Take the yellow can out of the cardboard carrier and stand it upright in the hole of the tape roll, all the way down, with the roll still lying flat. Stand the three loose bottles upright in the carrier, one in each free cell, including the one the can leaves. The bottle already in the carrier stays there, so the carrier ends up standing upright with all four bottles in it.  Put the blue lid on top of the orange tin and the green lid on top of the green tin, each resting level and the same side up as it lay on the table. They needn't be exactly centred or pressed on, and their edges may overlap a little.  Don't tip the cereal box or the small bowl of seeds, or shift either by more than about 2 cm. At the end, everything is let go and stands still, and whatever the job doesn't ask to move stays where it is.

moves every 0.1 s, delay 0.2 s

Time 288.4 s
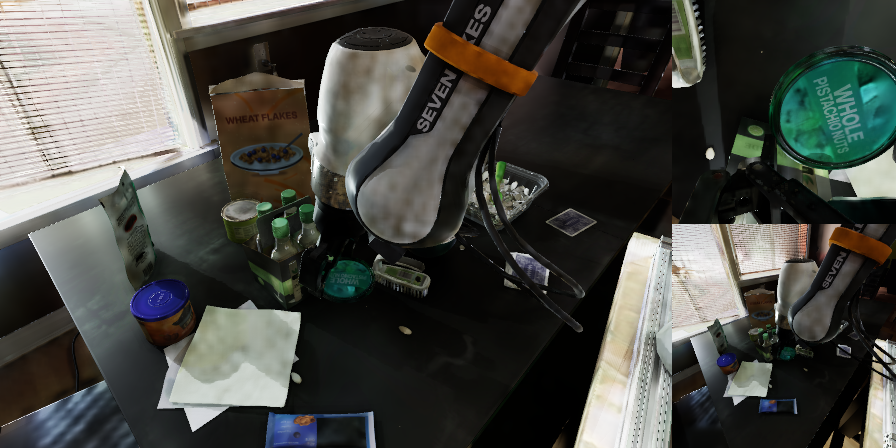C536 R494601364483598514448504415083e575456323

R495452538495530502490
R488470555497529502490
R478484571499528501490
R470493579500528500490
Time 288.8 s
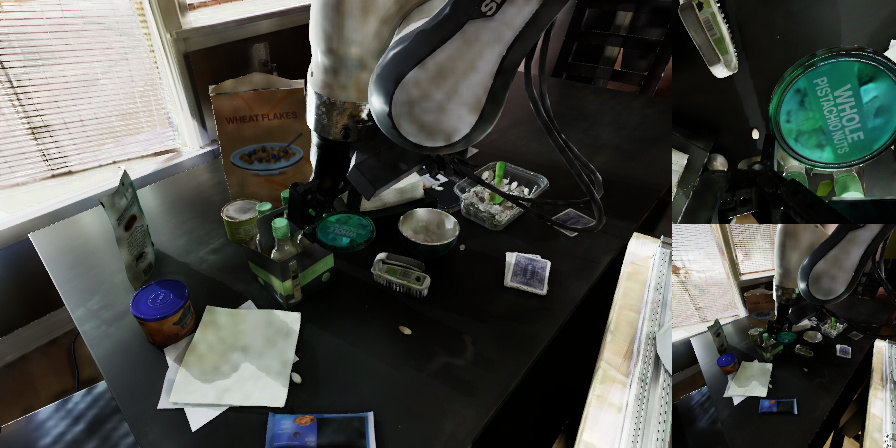C536 R496584372486598515427501431083e587450327

R459498583502527499490
R450501583502526498490
R440503579502526498490
R433504576501526498490
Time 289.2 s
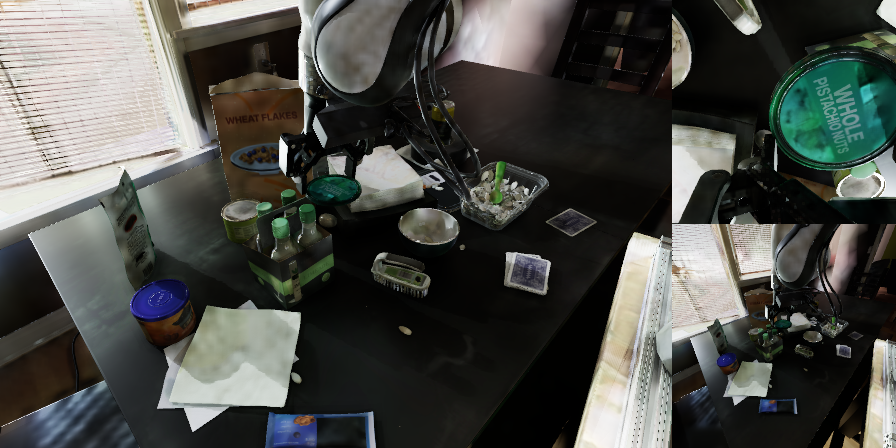C536 R493582392489598516412498452083e580453327

R430505568501526499490
R428506561501526499490
R435524546501527500490
R442542534500529500490
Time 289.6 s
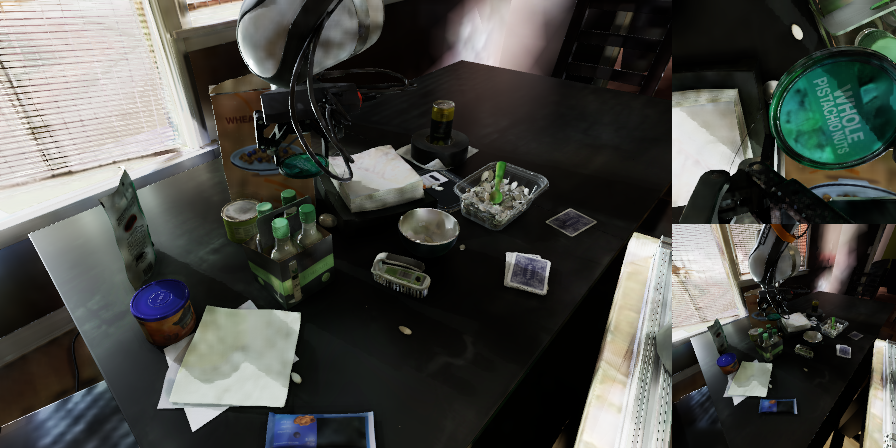C536 R480584419496598520402500479083e559468331

R454557520500526500490
R463564510501522500490
R469552503501516501490
R472535499501512502490
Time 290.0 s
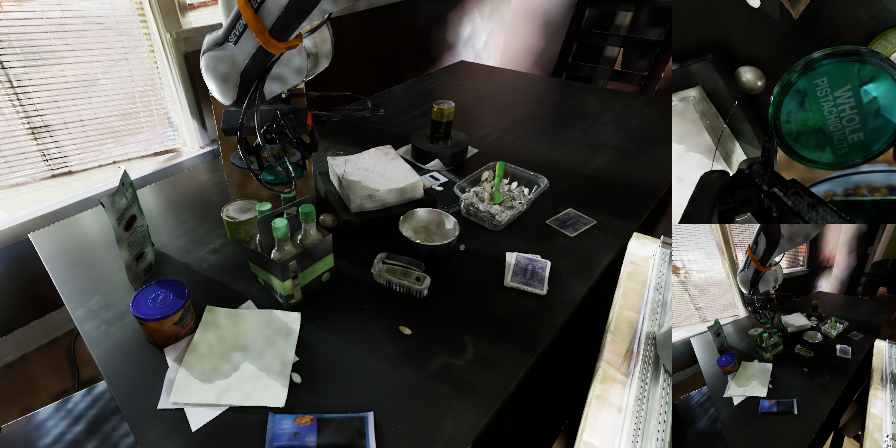C536 R471598430503598520400502506083e546486338

R472512497501508503490
R473496496500505504490
R474487495500503505490e501501504
R476485494499502504490
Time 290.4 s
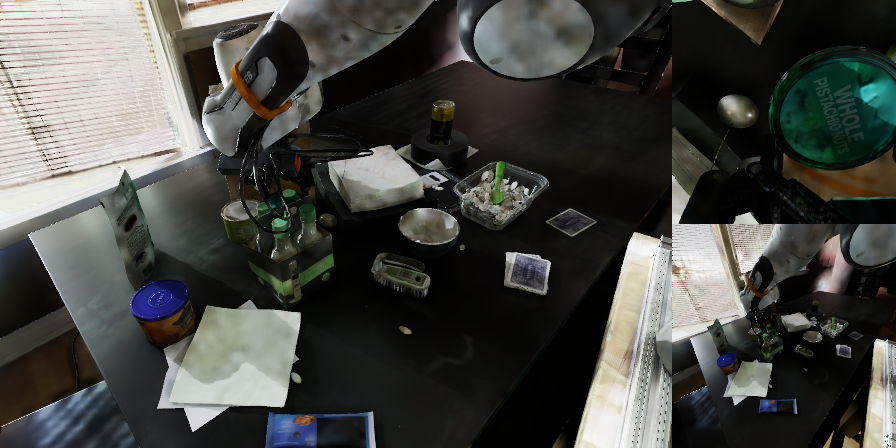C536 R470613431508598521402504517083e540498340

R478485494499502504490
R480485494499501503490
R484487493
R491491494
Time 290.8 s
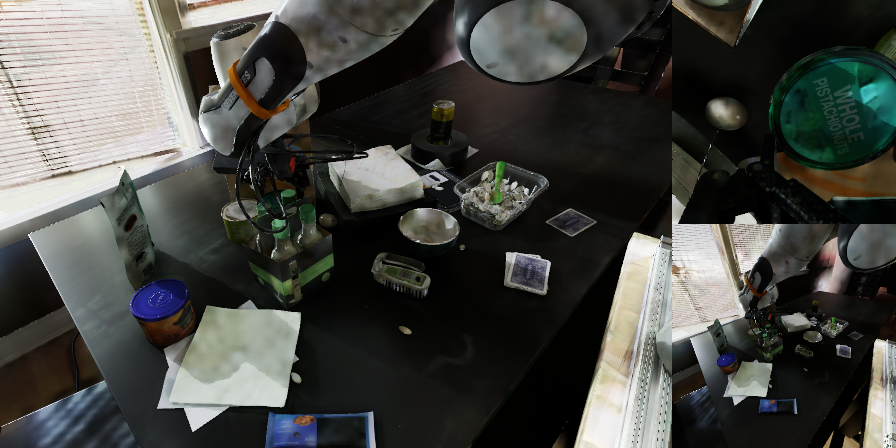C536 R467612432506598521402502519083e540499341

R497495495
R502498498
R504499500
R504500500
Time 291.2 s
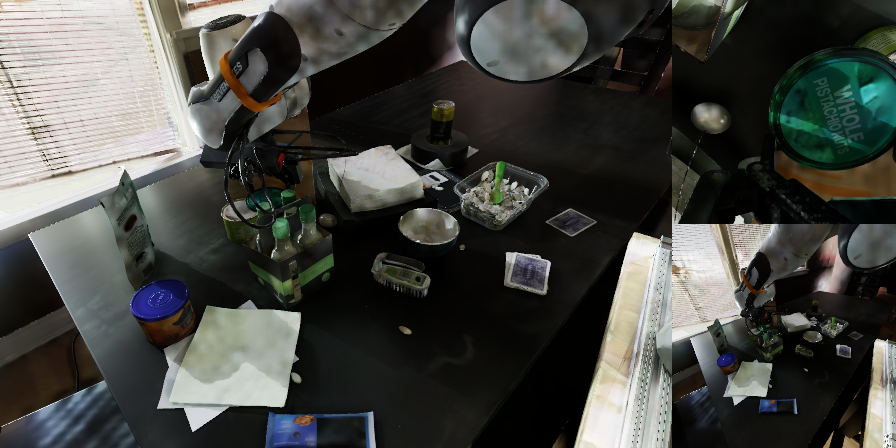C536 R463610430504598520402500519083e540499342

R503500500
hold
hold
hold
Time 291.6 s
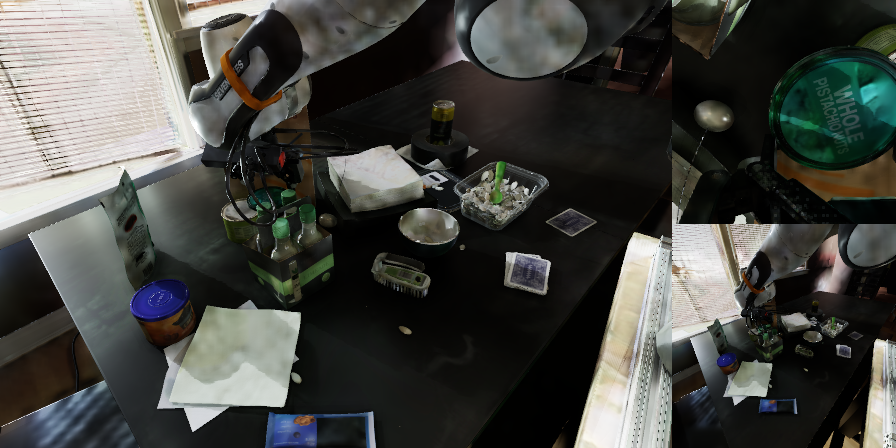C536 R463610431504598520402501519083e540499342

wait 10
R490501502
R480502505
R466503510
R454506516
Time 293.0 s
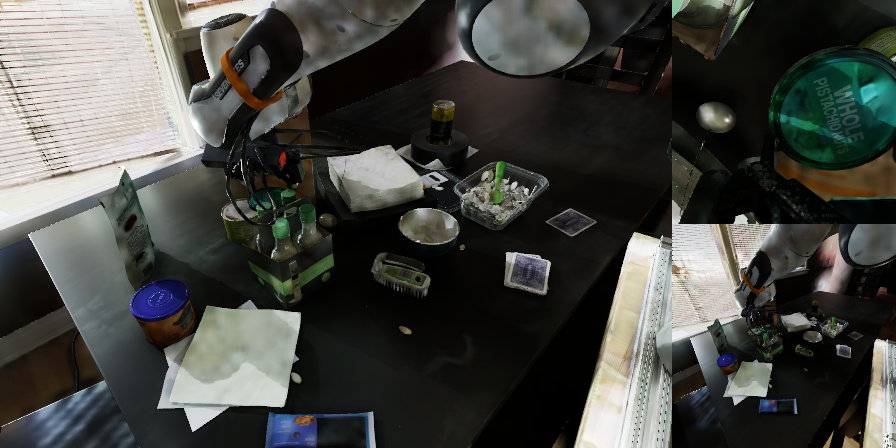C536 R463609430505598519402501519083e540499342

R455514520
R460522521502500500490
R470529517
R477531513
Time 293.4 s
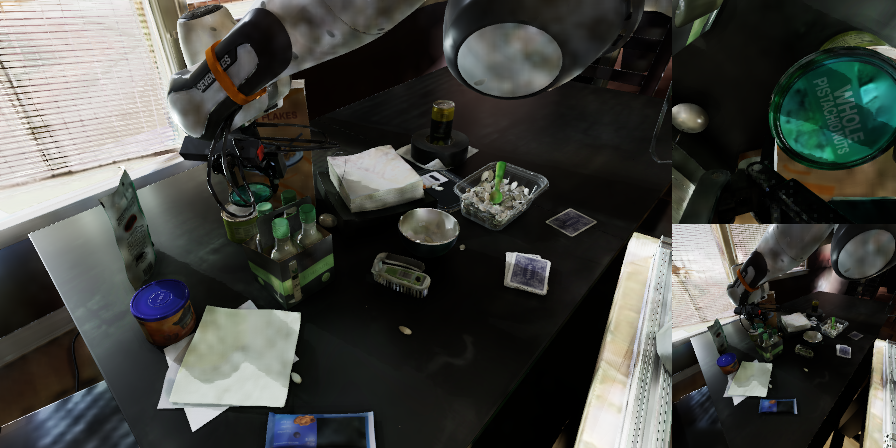C536 R454607431504598518402500520083e539505346

R483531508
R486529505
R489523503
R491517502
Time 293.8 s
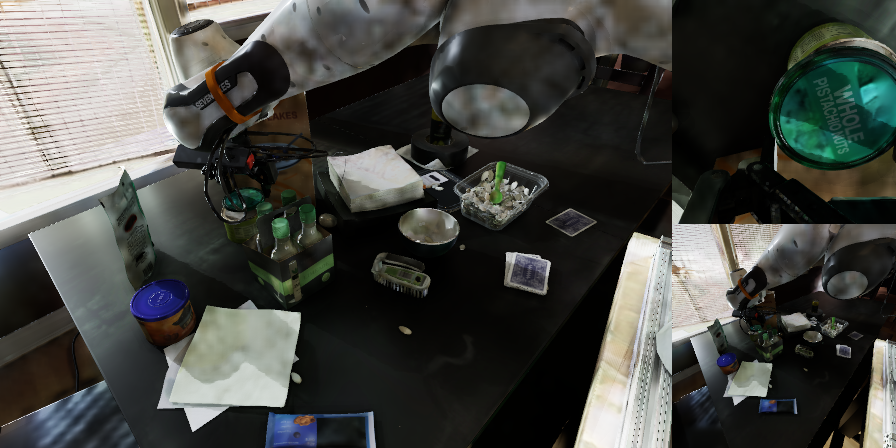C536 R450613434504598519402500521083e539514351

R493513501
R493510501
R494510500
R495511500
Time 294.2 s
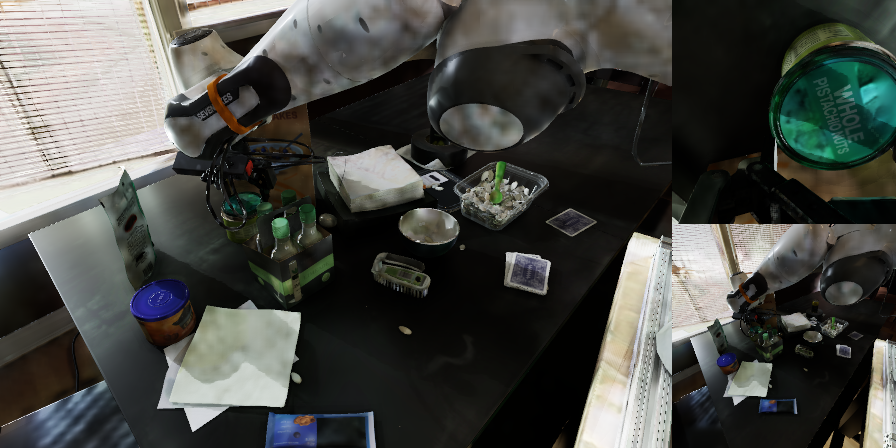C536 R449615435504598520402500521083e539518353

R494510500
R492505500
R491500498
R493499497
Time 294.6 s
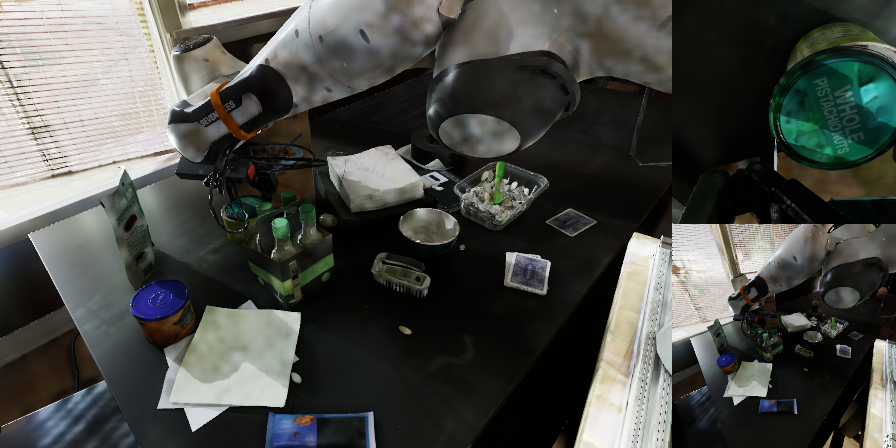C536 R449618435505598520402501521083e539520354

R495499497
R497499498
hold
hold
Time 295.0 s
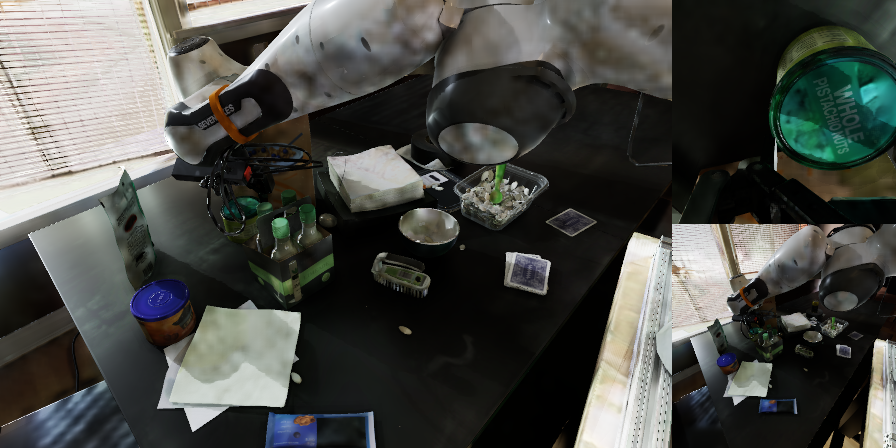C536 R447618435505598520402500519083e539522354

hold
hold
hold
hold
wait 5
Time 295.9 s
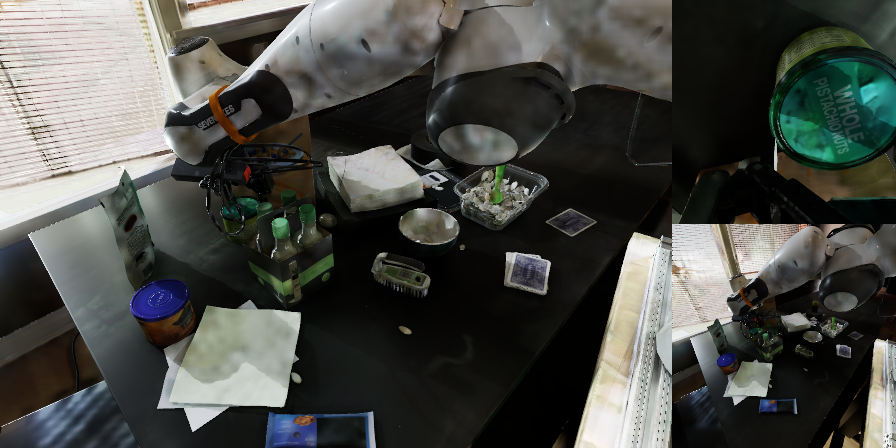C536 R447618435505598520402501520083e539523355

R500499499500500500514
R500498499500500500505
R500498499500500500505
hold
R501490502
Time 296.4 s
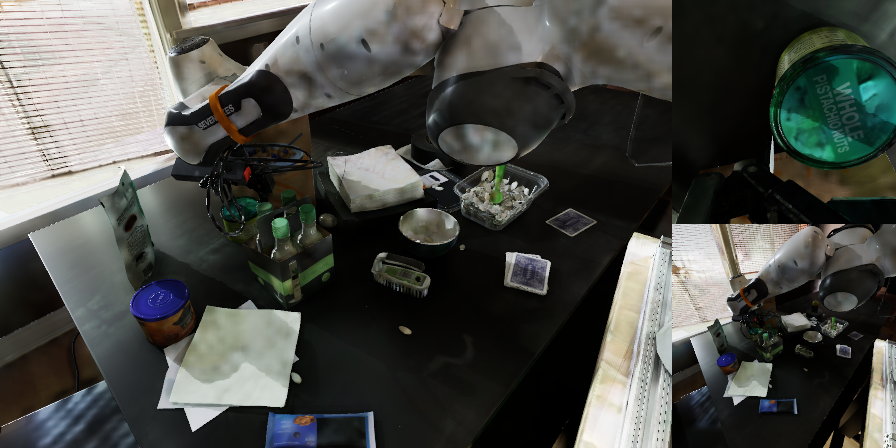C536 R447618435504598520402500520088e539522355

R502481505
R502466506
R502454504
R503445501
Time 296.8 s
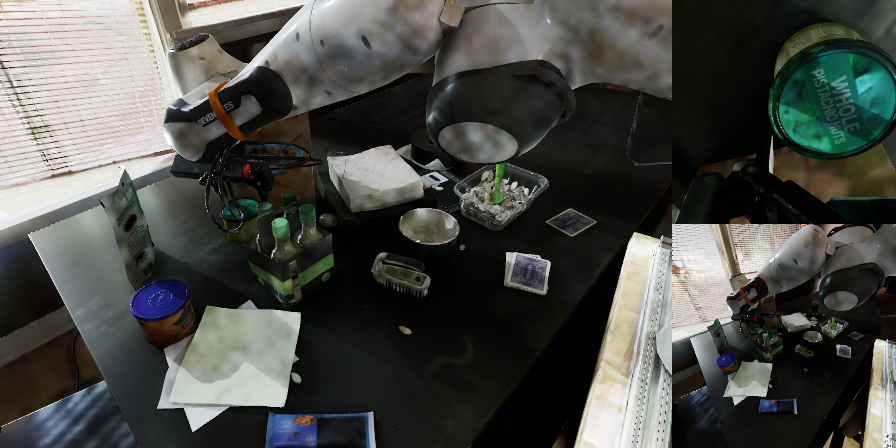C536 R447616436504598521402500520088e539521355

R504442499
R505452498
R507464497
R508481497500498498500
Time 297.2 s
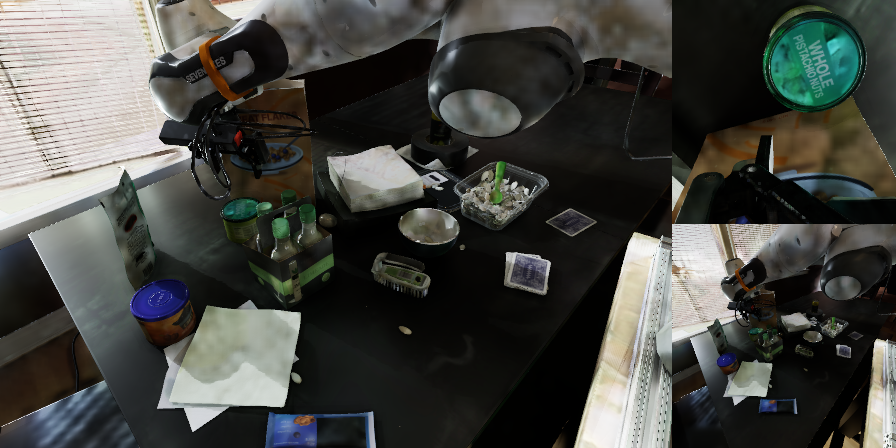C536 R446600437503598520402498521088e540515355

R509494498501498497500
R509500499501498497500
R509502499501498497500
R508501500501498497500
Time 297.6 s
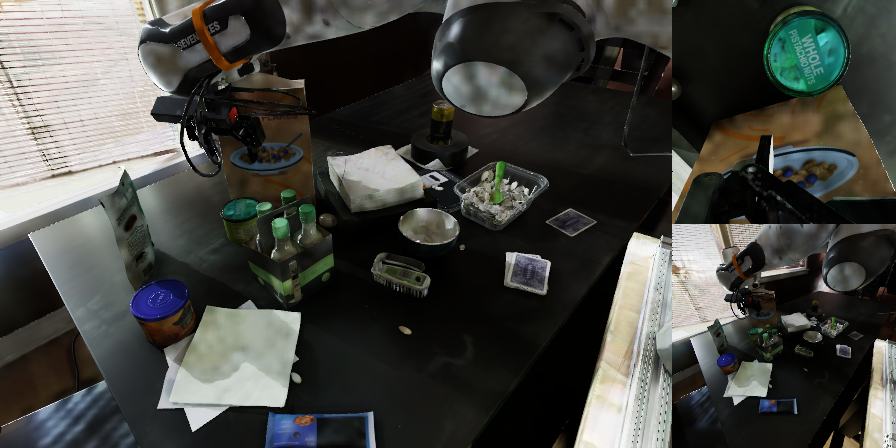C536 R445593437502598519402498522088e540510354

R507500500502498497500
R506499501502498498500
R504498500
R502498501
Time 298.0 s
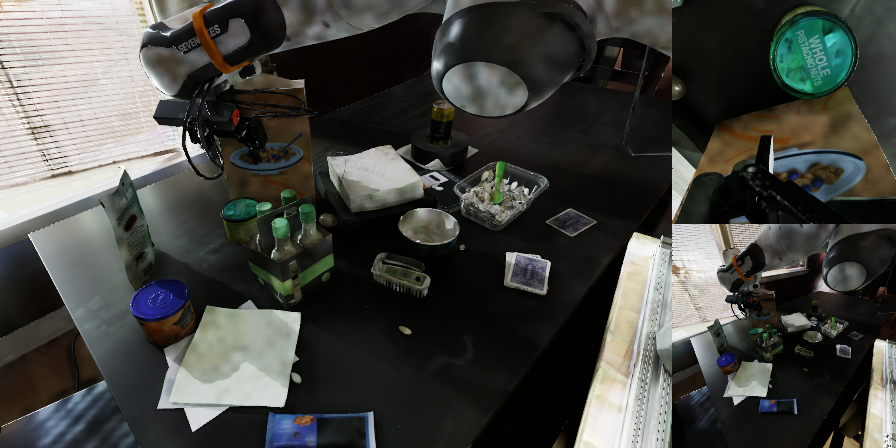C536 R447594437504598519402500521088e540510354

R500498502
R499499503
R498501503
R498501502
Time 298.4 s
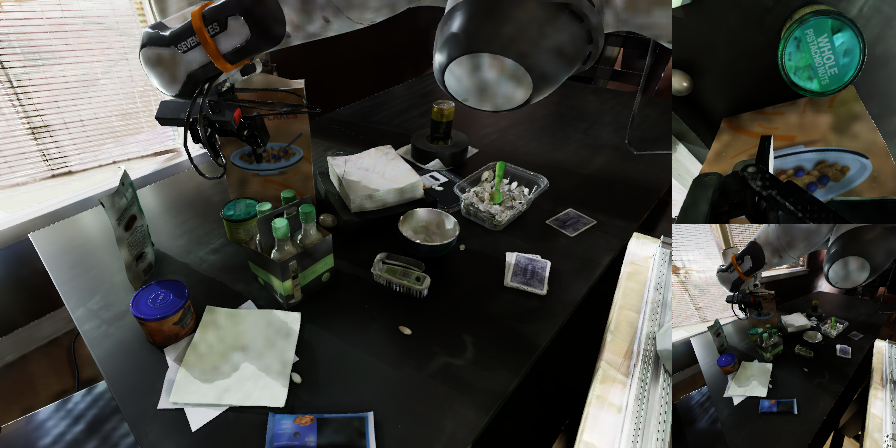C536 R448593436505598520402501520088e540508352

R498501501
R498501500
R498501500
hold
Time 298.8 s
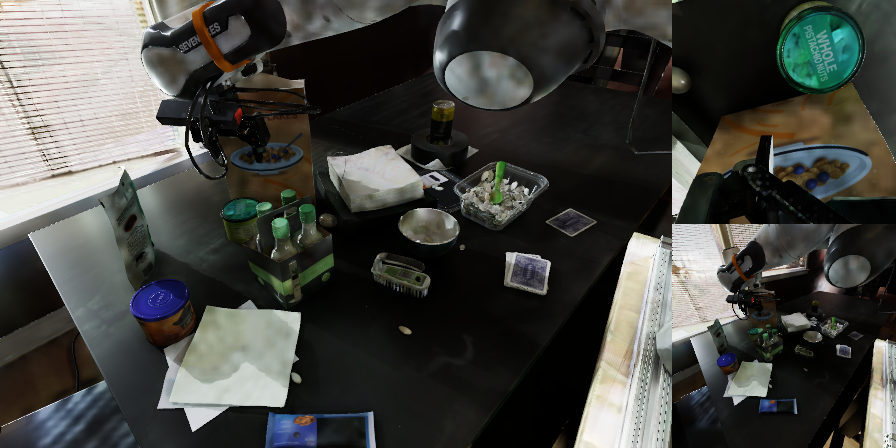C536 R448593437504598520402500520088e540508352

hold
hold
hold
hold
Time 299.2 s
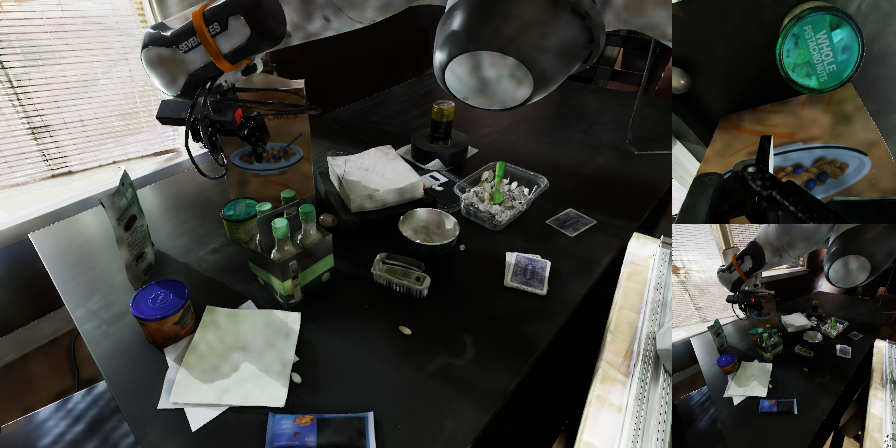C536 R448593437504598521402500520088e540508352

hold
hold
hold
hold
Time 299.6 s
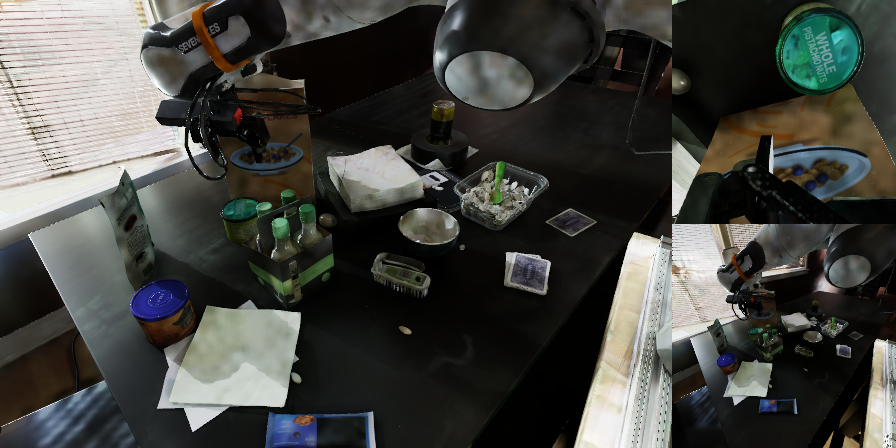C536 R448593437504598520402500520088e540508352

hold
hold
hold
hold
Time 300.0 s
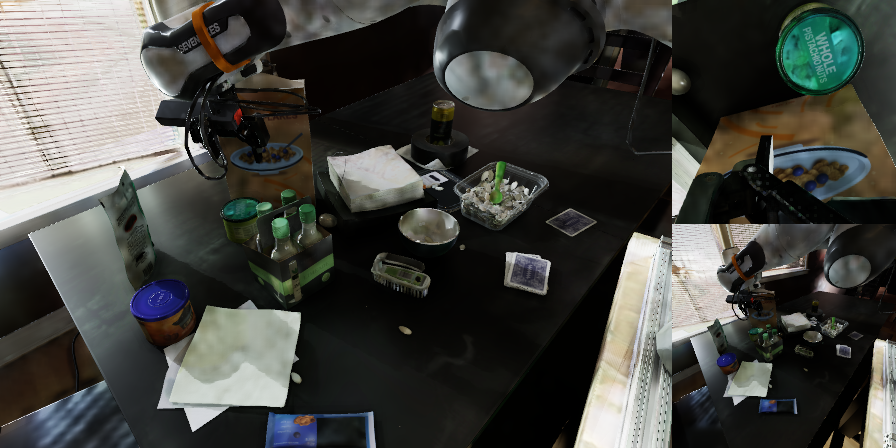C536 R448593436504598520402500520088e540508352

done
